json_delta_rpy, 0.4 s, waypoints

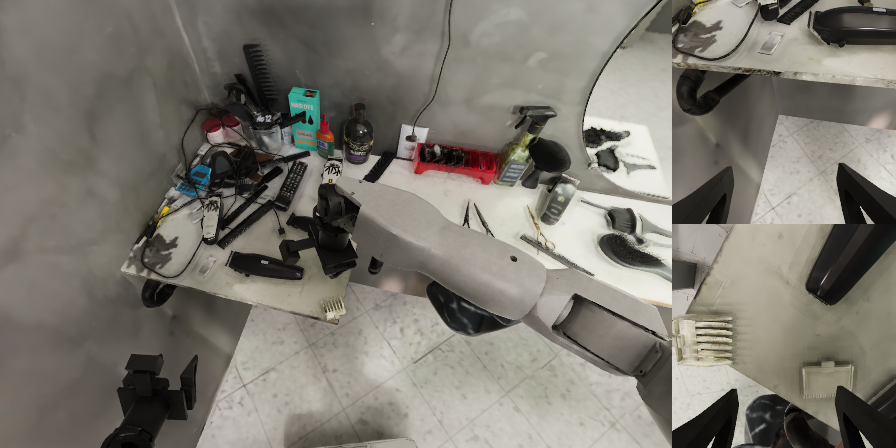R 504 41 82, -4 12 -99, 96 26 0, 59. L 331 340 71, 86 -8 -51, -13 -99 -7, 63. Base. Head -5 56. Camera 166 55 726, 56 -5 -82, -9 -100 0

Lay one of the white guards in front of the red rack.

{"right": {"position": {"x": 0.9, "y": 0.2, "z": 0.9}, "rotation": {"roll": 0.4, "pitch": 0.0, "yaw": 0.3}, "grip": 0.67}, "left": {"position": {"x": -0.9, "y": 0.2, "z": -1.0}, "rotation": {"roll": 0.1, "pitch": 0.7, "yaw": 0.4}, "grip": 0.71}, "base": {"forward": 16.8, "left": -11.0, "turn_left": 0.6}}
